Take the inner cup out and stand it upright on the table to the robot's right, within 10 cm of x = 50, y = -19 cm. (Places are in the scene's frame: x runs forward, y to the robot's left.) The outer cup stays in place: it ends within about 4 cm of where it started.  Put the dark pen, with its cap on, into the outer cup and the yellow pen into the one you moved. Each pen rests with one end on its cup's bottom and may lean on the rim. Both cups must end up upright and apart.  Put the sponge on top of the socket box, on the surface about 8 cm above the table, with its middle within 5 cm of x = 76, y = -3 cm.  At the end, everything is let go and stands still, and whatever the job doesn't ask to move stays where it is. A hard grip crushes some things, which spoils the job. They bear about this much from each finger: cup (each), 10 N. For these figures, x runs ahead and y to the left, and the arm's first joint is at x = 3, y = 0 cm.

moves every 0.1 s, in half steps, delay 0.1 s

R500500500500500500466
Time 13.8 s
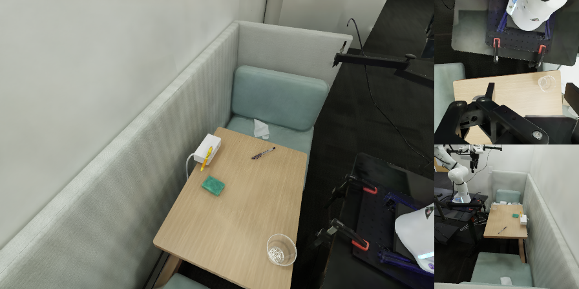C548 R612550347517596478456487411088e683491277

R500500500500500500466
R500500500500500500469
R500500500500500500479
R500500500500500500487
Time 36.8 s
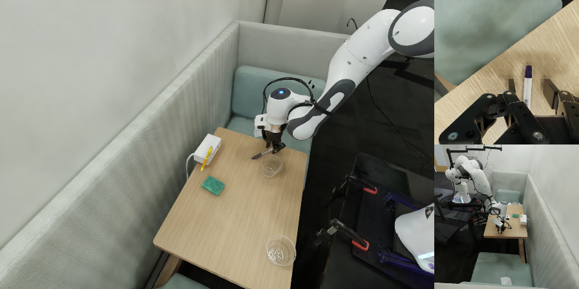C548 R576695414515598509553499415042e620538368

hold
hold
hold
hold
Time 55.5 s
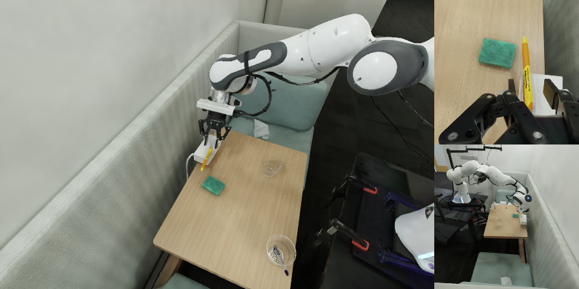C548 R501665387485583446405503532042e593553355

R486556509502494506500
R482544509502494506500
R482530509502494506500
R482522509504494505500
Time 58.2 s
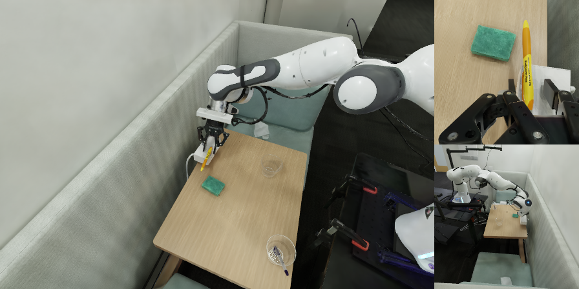C548 R499674388485583447404501529042e592565354

R500496500
R501496502
hold
hold
R498500501500500500460
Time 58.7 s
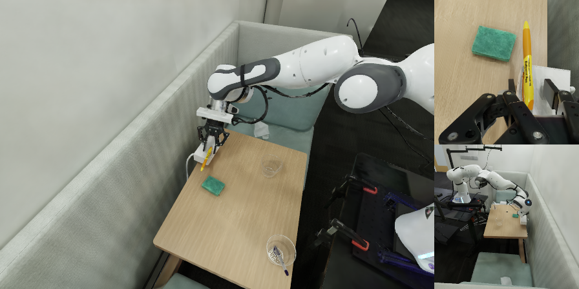C548 R499674388485583447404501529042e592564354

R498502501500500500460
R498502501500500500461
R498502501500500500470
R498502501500500500479
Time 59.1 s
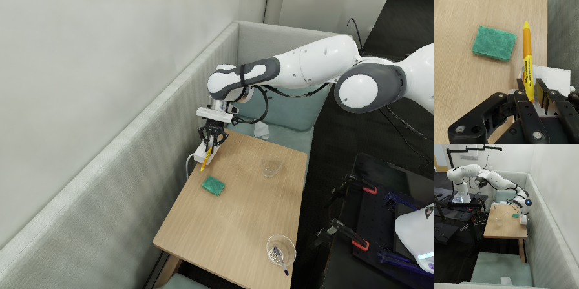C548 R500674388485583447404501529018e592564354

R498502501500500500486
R498502501500500500486
R498502501500500500486
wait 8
R505484496
R513466493
R538444493504498501490
R563424492506496500490
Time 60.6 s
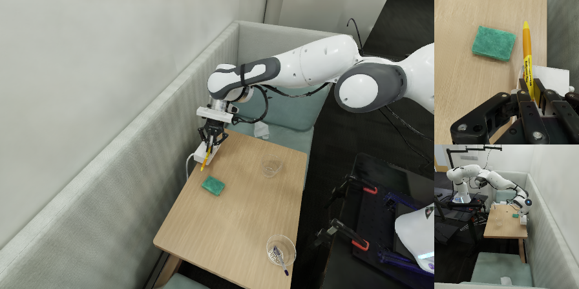C548 R499673389485583447404501529015e592562354

R604412493524482502490
R639406491540468500490
R673410485557456499490
R708424458561450493490
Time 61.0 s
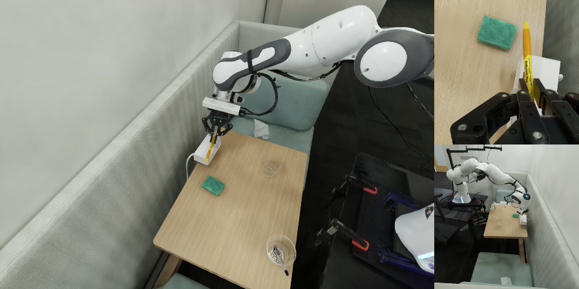C548 R503661397483590460403492523015e595544354

R746460423561444487490
R773488409566440483490e587280380
R788500404571438483490e588302371
R793498400572436483490e586324365
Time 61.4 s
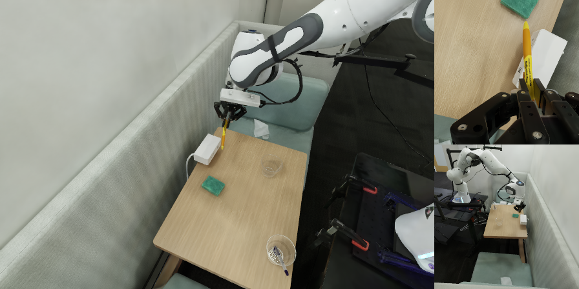C548 R518647403486598488401486500015e602519345

R781502394563442486490e577354375
R763508387550448486490e563384386
R724532378529462487490
R662540394515476495490
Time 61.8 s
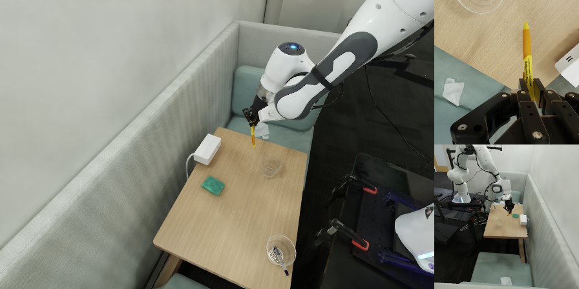C548 R548647402492597521404498472015e608503333

R579528429507486502490
R531520457503492503490
R508510474501496504490
R500504481
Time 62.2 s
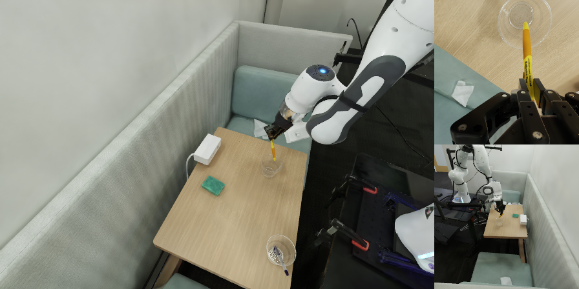C548 R563652393492597525406502465015e608500328

R500502483
R501498485
R501498485
R501498485
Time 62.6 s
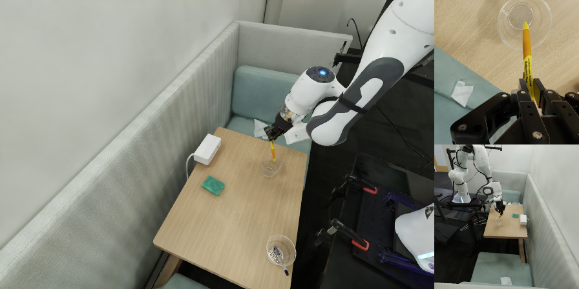C548 R563653393492597525406501465015e607501329

R503498484
R504498488
R504498492
R501496497
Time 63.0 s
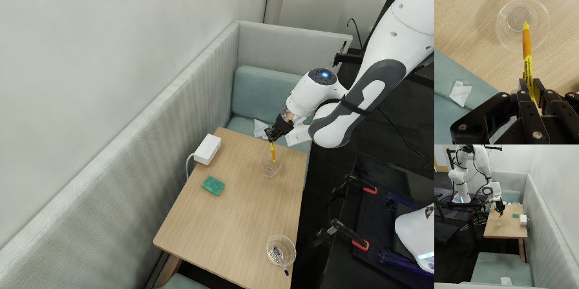C548 R563653391491596525407500464015e607501328

R500494500
R500494500
R500494500
R500496500
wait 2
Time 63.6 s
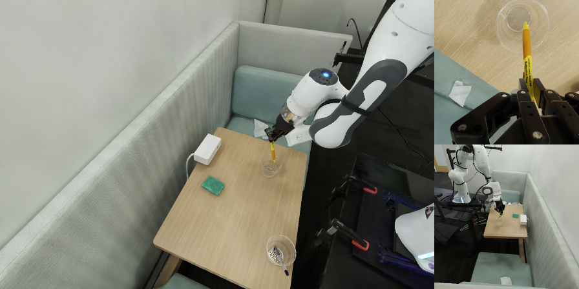C548 R563653391490596525407500464015e607501328

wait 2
R501520497
R503538497
R501576497
R498608501
R495618504
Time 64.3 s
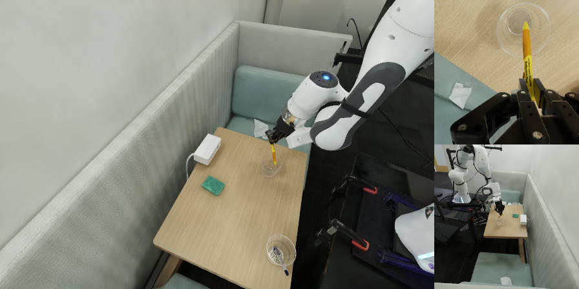C548 R564656390491596525407500464015e606502329

R491614510
R486594514
R483574517
R482550515
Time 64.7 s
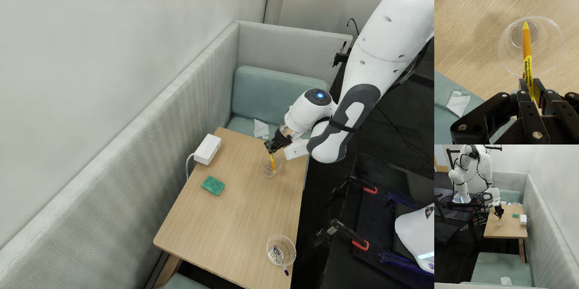C548 R565669389491597524407501464015e598512334

R483534512
R484522510
R486518509
R486518509503502501528
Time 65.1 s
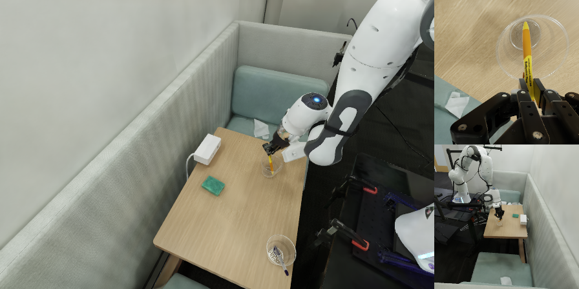C548 R565672389491597524407501463015e596515335

R488518508503502501528
R489518506503500501527
R493516505501500502519
R499510503500500500510
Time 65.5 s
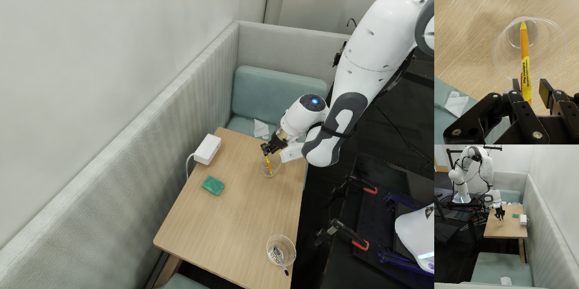C548 R563674390491596525407500464036e594516335

R501504502
hold
R500496500
R499496498
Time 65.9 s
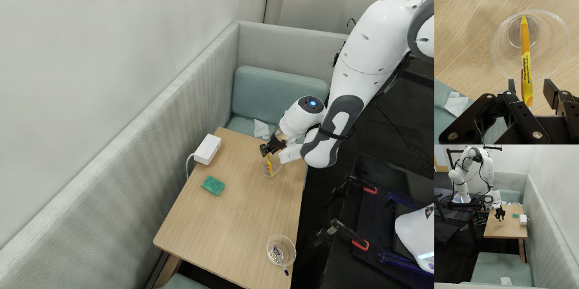C548 R563675391491596526407500464042e593518335

R501496497
R501496497
R502496499
R502496499
R502496499
R502496499
R502494499
R502494499
R504496499
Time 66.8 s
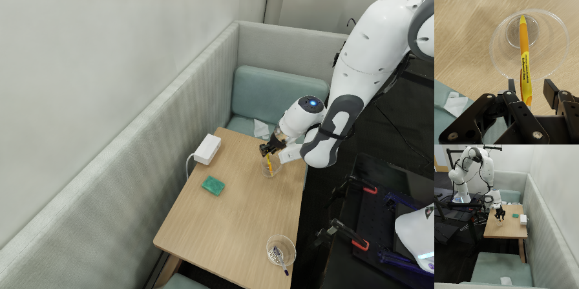C548 R563675391490596525407500465042e593518335

R504498499
R505500496
R505500496
R505500496
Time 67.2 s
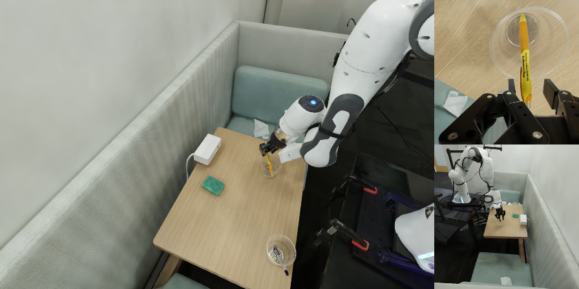C548 R563674391490596526407500464042e594518336

R503500497
hold
hold
hold
